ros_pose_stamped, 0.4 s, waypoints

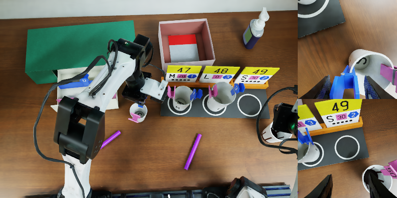R 227 -357 239, 61 -15 -78, -24 -97 -1, 38. L 329 37 101, -20 -20 -96, -92 37 11, 36. Camera 26 38 897, 35 -2 -93, -4 -100 1
right_pose: {position: {x: 0.2270, y: -0.3566, z: 0.2394}, orientation: {x: 0.936, y: -0.116, z: 0.330, w: 0.037}}
right_gripper: {position: 0.0376}
left_pose: {position: {x: 0.3289, y: 0.0368, z: 0.1012}, orientation: {x: 0.560, y: -0.816, z: 0.028, w: 0.141}}
left_gripper: {position: 0.0358}

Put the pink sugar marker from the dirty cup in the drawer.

right_pose: {position: {x: 0.2272, y: -0.3565, z: 0.2393}, orientation: {x: 0.936, y: -0.115, z: 0.330, w: 0.038}}
right_gripper: {position: 0.0381}
left_pose: {position: {x: 0.3316, y: 0.0418, z: 0.1509}, orientation: {x: 0.562, y: -0.816, z: 0.064, w: 0.120}}
left_gripper: {position: 0.0368}
